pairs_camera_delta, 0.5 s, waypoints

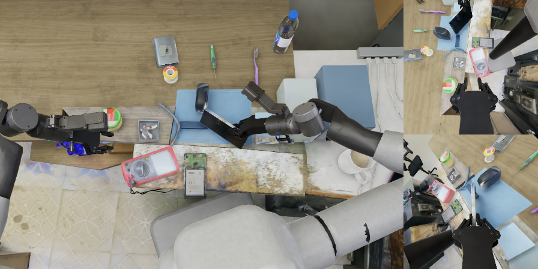R 98 -18 1081, -67 6 74, 54 -64 55, 12. L -258 19 980, 57 19 80, 5 96 -26, 31. Camera 1142, 0 -26 -96

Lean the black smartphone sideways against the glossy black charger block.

R: position x=-48 y=-42 z=+16 rotation rx=+10.6 ry=-3.5 rz=-27.7 grip=-12 | L: position x=-2 y=+1 z=+2 rotation rx=+0.0 ry=-0.2 rz=+0.1 grip=+1
